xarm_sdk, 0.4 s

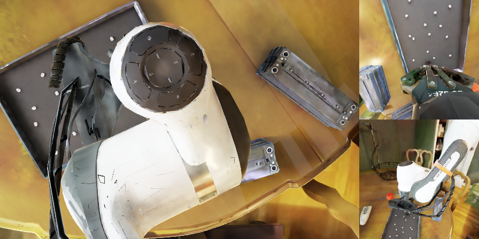R 592 187 20, 0 0 -100, 96 29 0, 5. Camera 583 223 681, -9 -15 -98, 2 -99 15
arm.set_servo_cartesian([591.8, 187.2, 20.0, -179.9, -0.2, 106.9])
arm.set_gripper_position(46)

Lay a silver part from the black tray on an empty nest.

arm.set_servo_cartesian([589.6, 188.2, 34.6, -179.8, -0.3, 107.0])
arm.set_gripper_position(0)
